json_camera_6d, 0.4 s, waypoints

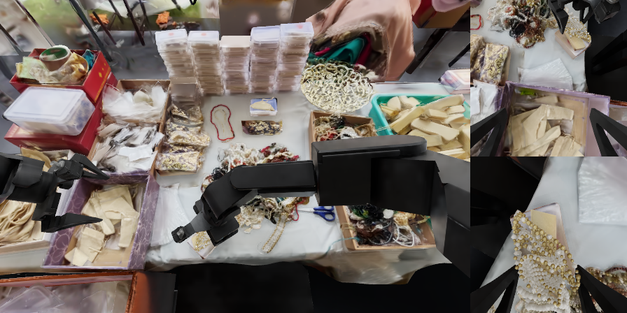R -60 186 552, -21 59 78, -54 -73 41, 62. L -290 88 446, 58 33 75, 14 86 -49, 93. Base. Camera 648, -1 -50 -87
{"right": {"position": [-0.060, 0.186, 0.552], "rotation": [-0.813, 0.340, -0.473, -0.545, -0.732, 0.409], "gripper": 0.062}, "left": {"position": [-0.290, 0.088, 0.446], "rotation": [0.805, -0.391, -0.445, 0.144, 0.858, -0.493], "gripper": 0.093}, "base": [0.000, 0.000, 0.000]}

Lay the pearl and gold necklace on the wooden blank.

{"right": {"position": [-0.065, 0.195, 0.551], "rotation": [-0.810, 0.334, -0.481, -0.547, -0.725, 0.418], "gripper": 0.022}, "left": {"position": [-0.290, 0.088, 0.446], "rotation": [0.805, -0.392, -0.445, 0.144, 0.857, -0.494], "gripper": 0.094}, "base": [0.000, 0.000, 0.000]}
